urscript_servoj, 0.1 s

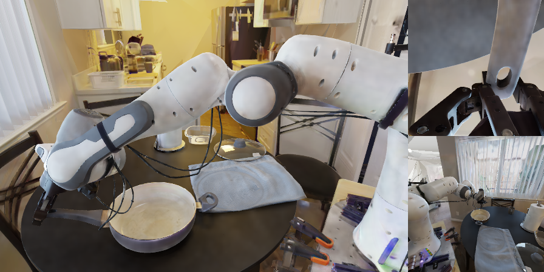R joints 20 74 11 -54 9 156 -36, 793 413 105, 36 39 -84, -76 65 -2, 29. Camera 109 572 568, 54 -75 -39, -82 -58 -2
servoj([0.3527, 1.2878, 0.1890, -0.9346, 0.1633, 2.7231, -0.6217])
rq_move(171)

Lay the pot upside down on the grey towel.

servoj([0.3547, 1.0680, 0.1608, -1.0919, 0.1609, 2.6234, -0.5670])
rq_move(255)
